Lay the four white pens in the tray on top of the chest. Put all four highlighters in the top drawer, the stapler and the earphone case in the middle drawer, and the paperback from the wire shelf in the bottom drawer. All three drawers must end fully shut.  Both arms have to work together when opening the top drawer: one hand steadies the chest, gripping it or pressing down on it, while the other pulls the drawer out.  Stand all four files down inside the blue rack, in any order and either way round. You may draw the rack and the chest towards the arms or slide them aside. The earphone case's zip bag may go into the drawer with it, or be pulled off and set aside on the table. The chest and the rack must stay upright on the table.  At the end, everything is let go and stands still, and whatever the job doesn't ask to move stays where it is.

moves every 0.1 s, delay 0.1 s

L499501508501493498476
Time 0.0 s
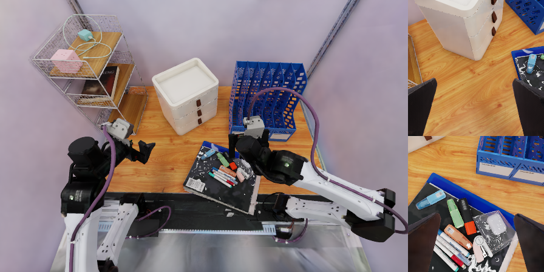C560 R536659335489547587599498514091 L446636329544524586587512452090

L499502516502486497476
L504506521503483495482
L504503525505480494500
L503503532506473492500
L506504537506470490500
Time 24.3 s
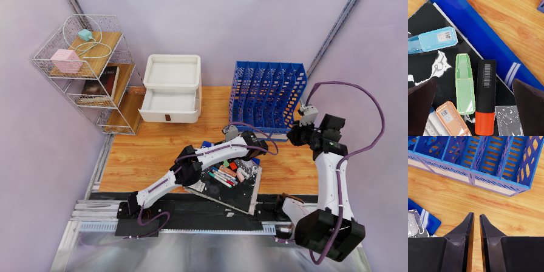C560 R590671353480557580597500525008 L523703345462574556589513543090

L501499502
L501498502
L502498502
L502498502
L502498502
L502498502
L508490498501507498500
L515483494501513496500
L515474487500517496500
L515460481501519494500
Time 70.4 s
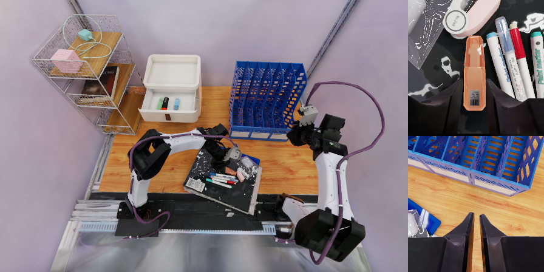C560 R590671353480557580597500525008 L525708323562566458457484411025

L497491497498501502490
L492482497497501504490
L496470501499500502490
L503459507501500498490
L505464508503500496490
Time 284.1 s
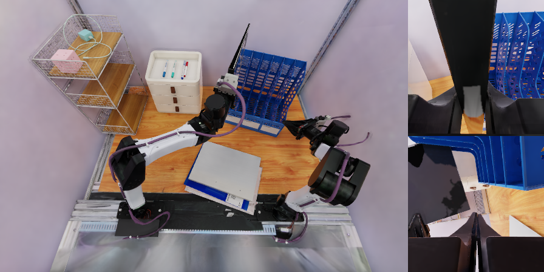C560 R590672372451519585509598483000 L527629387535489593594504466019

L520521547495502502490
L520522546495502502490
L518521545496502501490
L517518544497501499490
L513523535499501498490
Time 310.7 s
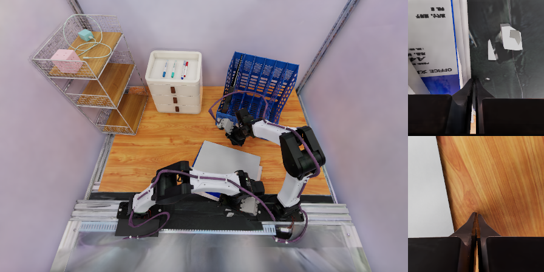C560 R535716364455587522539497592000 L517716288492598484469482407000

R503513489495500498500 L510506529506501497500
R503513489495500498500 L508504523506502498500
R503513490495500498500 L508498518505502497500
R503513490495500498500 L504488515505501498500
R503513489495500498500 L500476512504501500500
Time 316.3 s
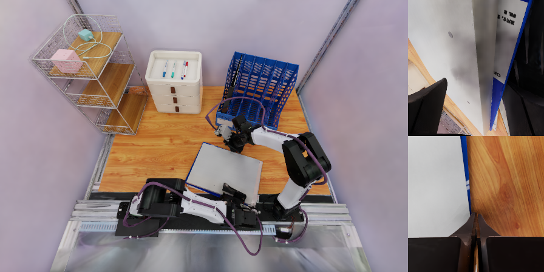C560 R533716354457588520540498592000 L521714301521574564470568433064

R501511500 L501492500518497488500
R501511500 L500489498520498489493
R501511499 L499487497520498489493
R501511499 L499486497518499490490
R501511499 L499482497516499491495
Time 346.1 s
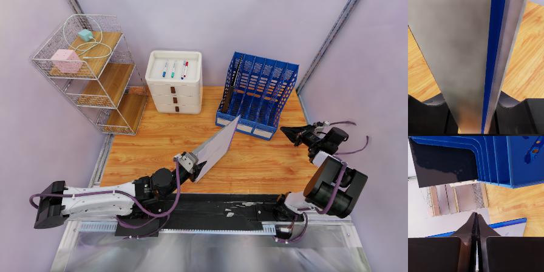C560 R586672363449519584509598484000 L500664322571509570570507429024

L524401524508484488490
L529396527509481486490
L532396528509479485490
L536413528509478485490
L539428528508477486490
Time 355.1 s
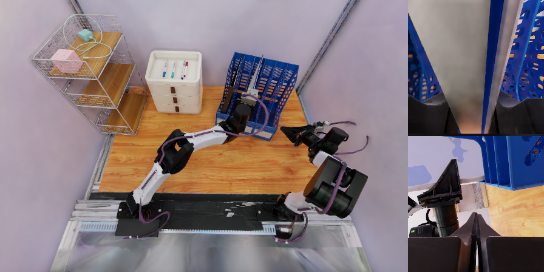C560 R586672363449519584509598484000 L552666399537500593593501463024

L494497488499499501515
L490479477504499495500
L488460466507499491532
L491435458509500486532
L498437456508502487523
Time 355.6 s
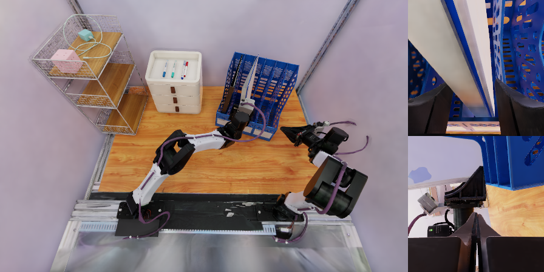C560 R586672363449519584509598484000 L544681392531514594594511467069

L506441458507504487500
L508444453506504486500
L505446447505503485500
L501444438504502485500
L502437432504502483500
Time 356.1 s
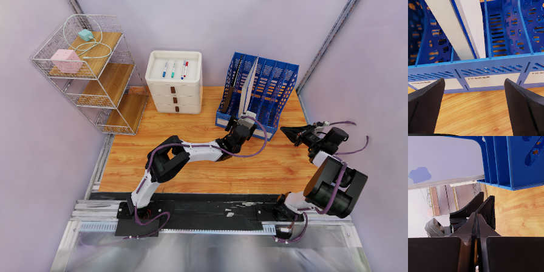C560 R586672363449519584509598484000 L544685374535520592591515462070

L504431435505502481500
L505431440505502480500
L505436464505500481500
L503443485505498482500
L502447500505497482500
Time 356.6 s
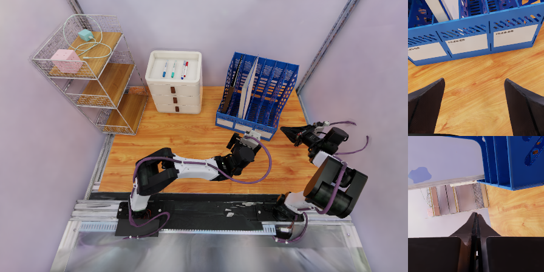C560 R586672363449519584509598484000 L545681350541521589589515456070

L501448505505497482500
L503448504505498482500
L504447504505498482500
L504448504505499483500
L505453504505499484500
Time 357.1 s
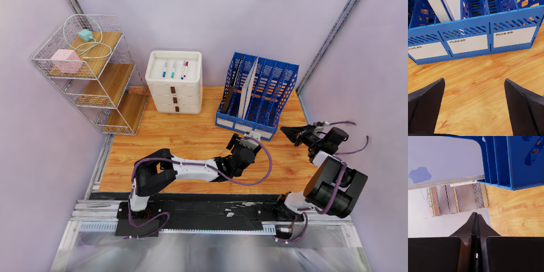C560 R586672363449519584509598484000 L544677349540519590590512458070

L506464504504500487500
L506479503503500491500
L506491502501500495500
L504498501
L503501500
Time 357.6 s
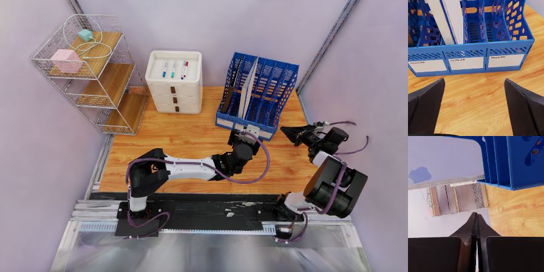C560 R586672363449519584509598484000 L546666350541510591591502459070

L502504500
L501507500
L501507500
L501507500
L501506500
L501506500
L501506500
L501506500
L501506500
L500505500
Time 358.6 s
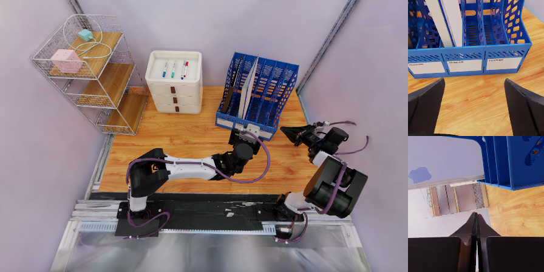C560 R586672363449519584509598484000 L546666350541510591591502459070

L500503500
L500502500
hold
hold
hold
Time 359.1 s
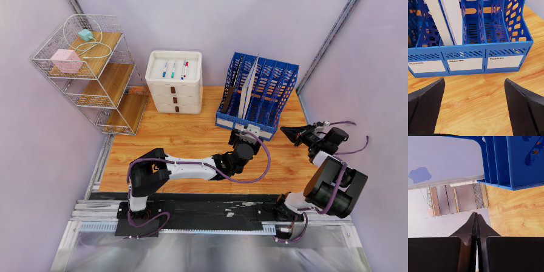C560 R586672363449519584509598484000 L546667351541511591591502459070

hold
hold
hold
hold
hold
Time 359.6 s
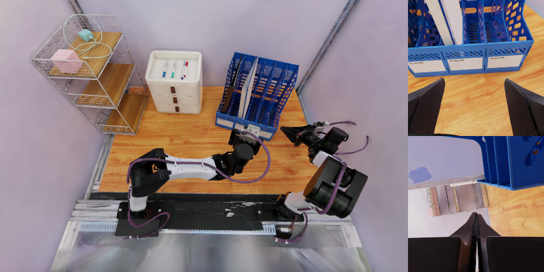C560 R586672363449519584509598484000 L546667351541511591591503459070

hold
hold
hold
hold
hold
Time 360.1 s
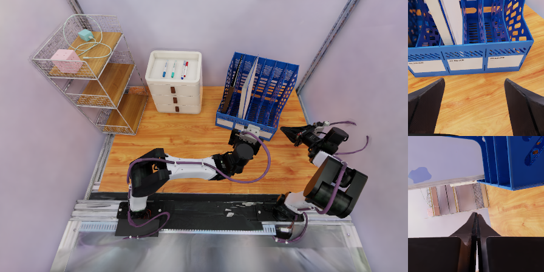C560 R586672363449519584509598484000 L546667351541511591591503459070

hold
hold
hold
hold
hold
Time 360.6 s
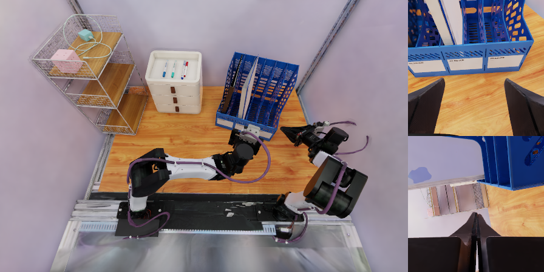C560 R586672363449519584509598484000 L546667351541511591591503459070

done
